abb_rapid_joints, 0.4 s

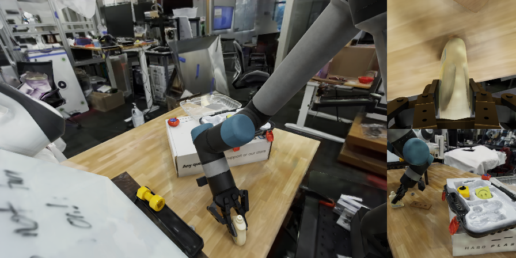R joints -191 -62 122 -109 -77 15, 345 125 51, -58 34 -74, -50 -86 0, 28. Camera 265 450 559, 48 -72 -50, -85 -53 -4
MoveAbsJ [-191.0,-62.4,122.0,-108.9,-77.3,14.6], vmax, fine, tool0;
g_MoveTo 28.1;

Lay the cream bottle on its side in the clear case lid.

MoveAbsJ [-191.4,-67.0,120.8,-103.1,-77.5,14.3], vmax, fine, tool0;
g_MoveTo 0.0;
